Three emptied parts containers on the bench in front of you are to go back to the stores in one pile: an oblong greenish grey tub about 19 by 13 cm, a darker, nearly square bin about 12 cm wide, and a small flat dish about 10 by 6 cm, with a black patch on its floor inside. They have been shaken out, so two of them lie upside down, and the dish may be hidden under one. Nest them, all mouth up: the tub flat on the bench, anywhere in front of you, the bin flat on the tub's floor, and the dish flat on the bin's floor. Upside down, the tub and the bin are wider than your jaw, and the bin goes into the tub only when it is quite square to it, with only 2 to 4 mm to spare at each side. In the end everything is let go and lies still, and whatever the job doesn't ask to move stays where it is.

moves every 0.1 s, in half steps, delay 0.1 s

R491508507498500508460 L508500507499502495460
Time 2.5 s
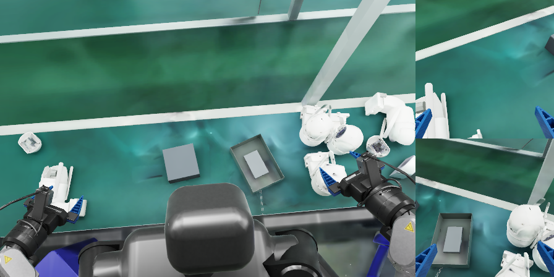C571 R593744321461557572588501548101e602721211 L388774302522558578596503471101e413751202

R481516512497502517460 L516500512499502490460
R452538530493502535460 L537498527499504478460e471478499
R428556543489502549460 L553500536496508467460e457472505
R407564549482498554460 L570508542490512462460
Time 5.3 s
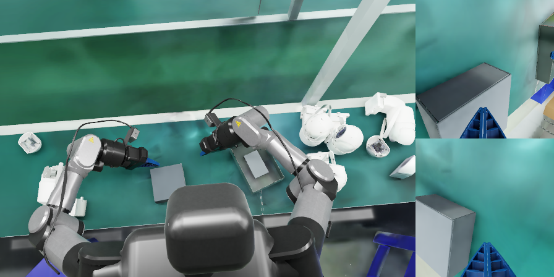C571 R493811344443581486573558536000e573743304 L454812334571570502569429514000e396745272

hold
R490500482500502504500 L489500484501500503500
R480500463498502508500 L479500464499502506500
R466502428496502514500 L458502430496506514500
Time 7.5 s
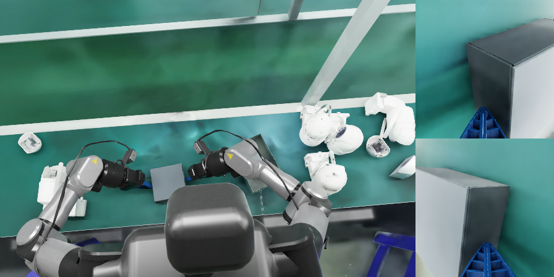C571 R478825322432572485566568532000e571757291 L447825316561579496579440512000e391744262

R489500498 L511498504
R488490497 L514490504
R484482495 L520482505
R494462499501500503500 L526464506502502497500
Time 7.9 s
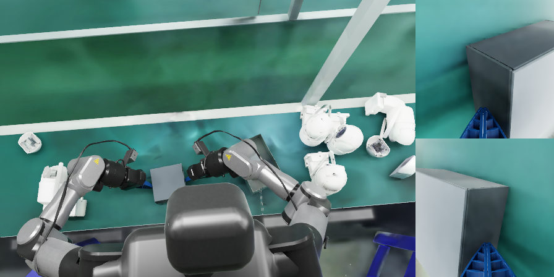C571 R478825322433573486567567531000e572757291 L447825316560580496580441513000e390744262

R503448499501502505500 L532448510502504492500
R515438502500504507500 L543438514504504486500
R523438500499504509500 L550436518506502483500
R531442500509494512500 L556440520517514480500
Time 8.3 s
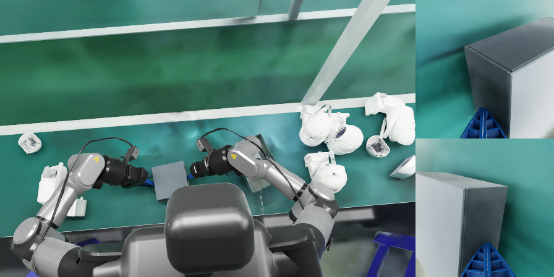C571 R482817323432572488567568530000e577755290 L451817316562578495578438511000e389742263

R535448500519486516500 L560444520527524479500
R537464501542470516500 L565456520548544478500
R538476502561458518500 L565468520570560477500
R534486497574450516500 L566480518580564480500
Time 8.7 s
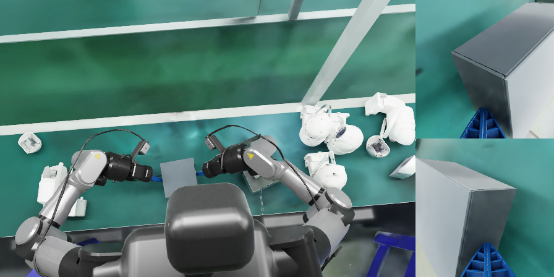C571 R491809325428569493554562556000e587752285 L460810319570571498568432474000e391744263

R532490498578446514500 L565486516582564484500
R522492494578444510500 L557486513583566489500
R516490496579446508500 L552486510583564494500
R504490493581444504500 L540486508584562497500
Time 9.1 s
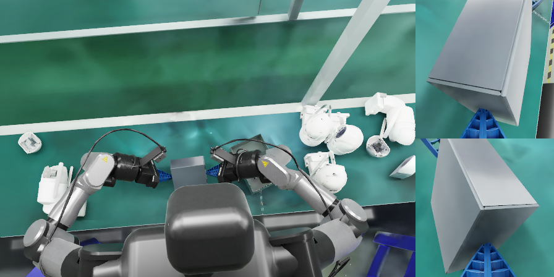C571 R499809326425566502518517597000e595750277 L468809322574567503535464413000e394748262

R497490493581444502500 L533486503583562498500
R489488491580442499500 L525486501583560501500
R488490493581442497500 L522486499582560503500
R485490491581442497500 L518486497581560504500
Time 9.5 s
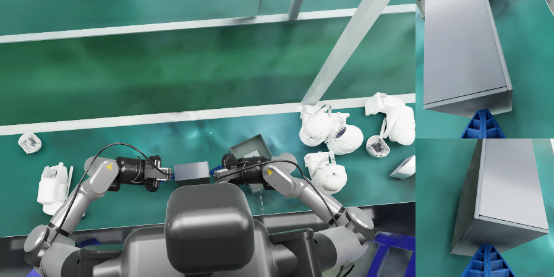C571 R501809327424564510475458587000e598749272 L470809323574566509490524403000e394750258

R485492486579442496500 L519484500583560505500e507514469
R485494486581444493500 L519486500582560507500e509516470
R485496486582444488500 L522490499581560509500
R483504485582444484500 L522496499581560513500
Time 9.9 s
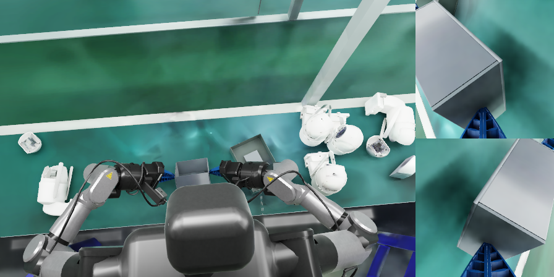C571 R501809327424562518441422521000e600749268 L470810323573566516445571456000e394751252

R482508487582444479500 L520502498580560515500
R483514485575448475500 L520510493573558518500
R482516487570452472500 L520516493566552518500
R481518489549468476500 L520520493545536515500
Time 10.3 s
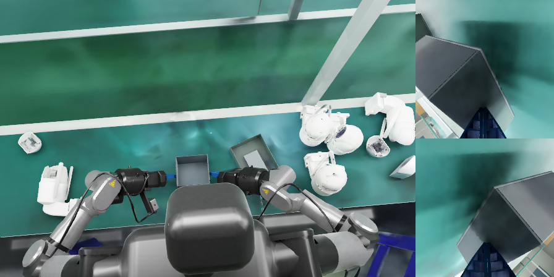C571 R502814327430566526430445454000e600749266 L471813324570568523429566524000e394752248

R478518489529484482500 L519524492524520510500e515516490
R481518489512496488500 L517524494511510504500e517518494
R481518489501502494500 L516522496502502501500
R481512493499502497500 L517518499
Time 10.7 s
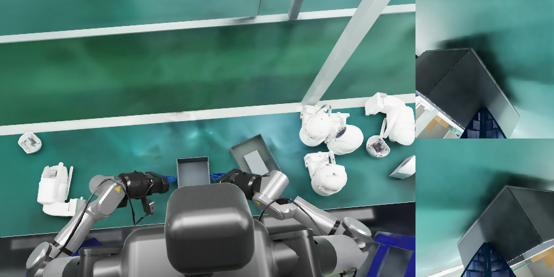C571 R502820326438572532427461444000e597753264 L470820323566571524426557537000e396754247

R484512495500502500500 L518514497
R486506496 L520506498
R484502495 L520502498
R493500496 L511500497
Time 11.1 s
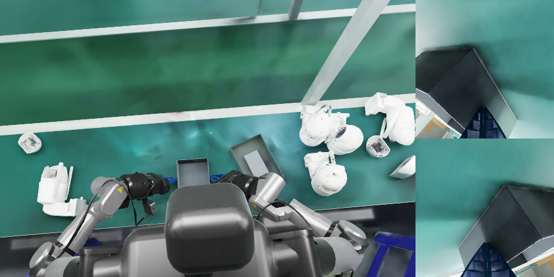C571 R502823326440573533425462445000e595755262 L470823323566571524426556537000e397755247

R502500497 L501498494
R511498497 L492498493
R519498500 L482498499
R516502500 L483500501
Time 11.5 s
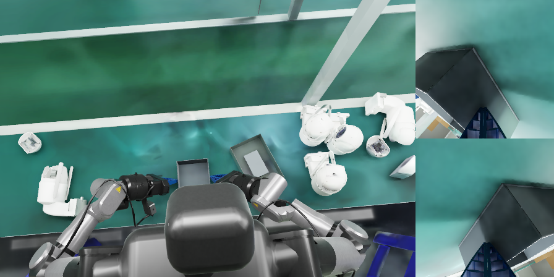C571 R503823326438571532426460445000e596754262 L470823322568569523428558537000e397755246

R507502500 L490500501
hold
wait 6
R503488499 L497488501
R504476500 L496474500
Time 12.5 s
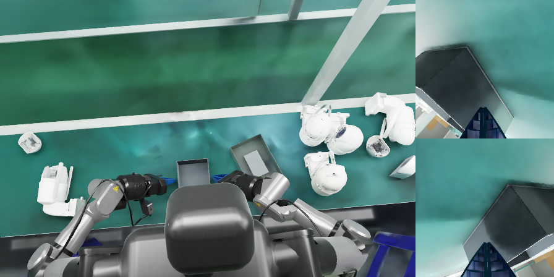C571 R504822326438571532426461445000e598752263 L468822322568570524428558537000e396754246

R517450503502500497500 L493454500
R529434506501502494500 L491442499
R562444516501504482540 L490450501
R589460523502508473540 L493464500
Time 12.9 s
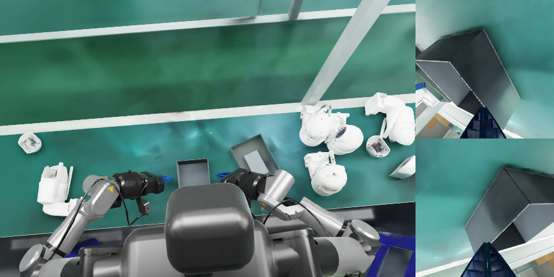C571 R509813326441574532424463446005e602748263 L467813322568570524428558537000e392750246

R614476531503510464540 L498482499
R626486531502510462540 L500494500
R625490533502510462531
R617492530502510462517
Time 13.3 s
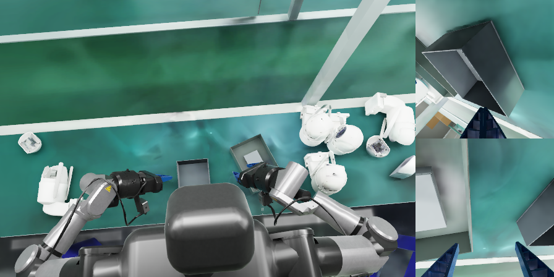C571 R532810331464586536414484452063e609739264 L466810322568569524428558537000e391749245

R583492524502508473500
R551490519503504483500
R524494510502502492500
R506496506
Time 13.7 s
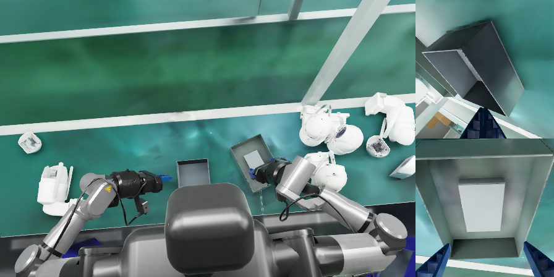C571 R548809335481591537410500456074e611733266 L466810322568569524428558537000e391749245

R499498502
R499498502
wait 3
R499510502 L500500500499500502532
R499520502 L502498501500500500532
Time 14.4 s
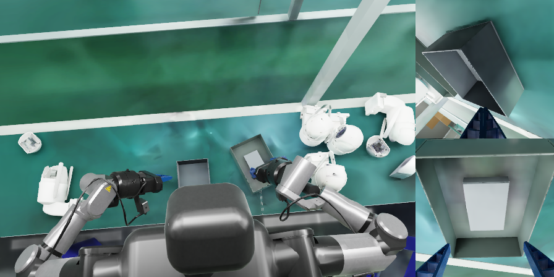C571 R548809335482591538410500456074e611734266 L466810322568570524427558537004e391749245

R498548499 L506494501499500497523
R499566497 L508492502498498496505
R500574493 L510492503496498495500
R499572495 L512490503495498492500
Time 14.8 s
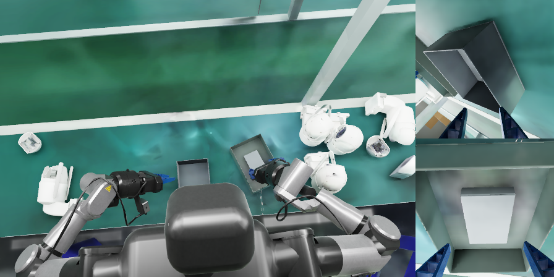C571 R548820336482590539410501456074e608739264 L467809322569569523428560535031e391749246

R499560495 L513488505493496491500
R500546496 L513488505493496491500
R499528497 L516484508495496490500
R499516497 L517484506493496489500
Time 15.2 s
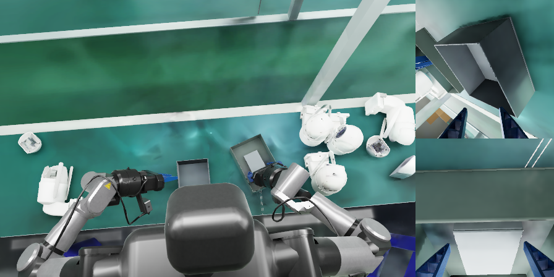C571 R548828336482590538410500456074e606743263 L470807322572566522431565532031e392750247

R499508497500500500471 L519482507491494488500
R501504498500500500471 L521480508491494488500
R499490497497500501482 L524478507490494485500
R499476497498500499486 L524478507489494484500
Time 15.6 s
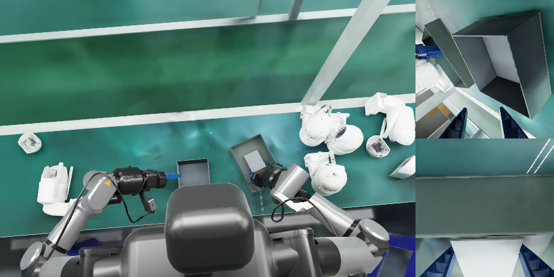C571 R548829335481591538410500456059e605744263 L474804323577560520436573525031e393751248

R501446503500498500486 L524478507489494484500
R500426504502498501486 L524478507490494485500
R495414504500502507490 L525476508489494484500
R487412499498504515490 L530472509485494482500
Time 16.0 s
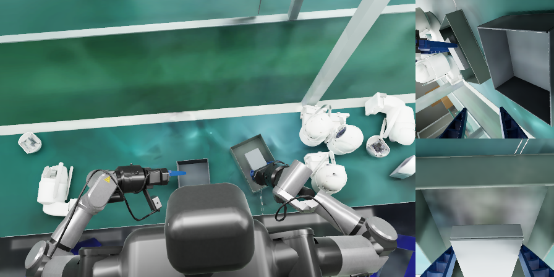C571 R548818335480591537410498456059e609739264 L479800324583553519444581516031e395753249

R476430493493508531490 L529472510487494483500
R465448488488512544490 L525476508489494484500
R458460484482514557490 L524478507490494485500
R454464484483518564490 L524478507490494485500
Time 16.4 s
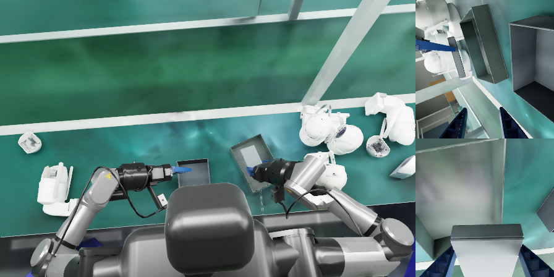C571 R538803332453583532414465464059e614731261 L485794325588543518455589505031e398755250

R458470484481520563490 L524478507490494485500
R459474483481518563490 L521480508490494485500
R454470487480520565490 L519480507491494488500
R451468485478522568490 L517482506491494488500
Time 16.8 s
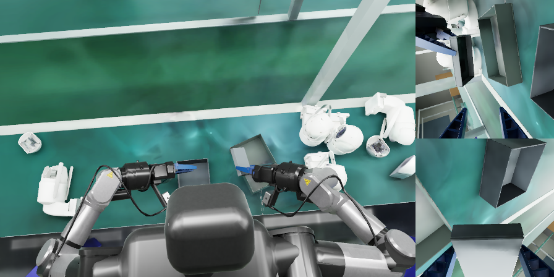C571 R529796329426561529433429478059e613732254 L488791326591537519463593498031e400757250

R449468484479520569490 L519484504493496489500e517514499
R451470485481520568490 L516486505492496490500
R448468485479520567490 L511488504493496491500
R446466484479520569490 L510490503495498492500
